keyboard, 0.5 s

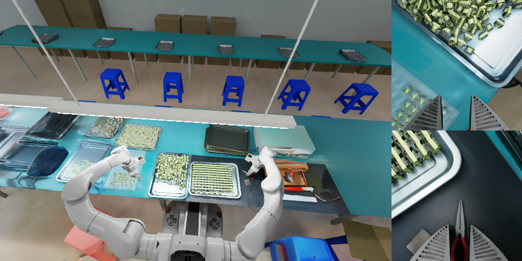R 470 1238 671, -11 99 9, 63 0 78, 33. L -386 1141 572, 8 100 5, 58 -1 -81, 49. Camera 1260, 2 74 68, 100 -3 0

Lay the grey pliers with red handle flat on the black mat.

R> a32 r86 s41 z14
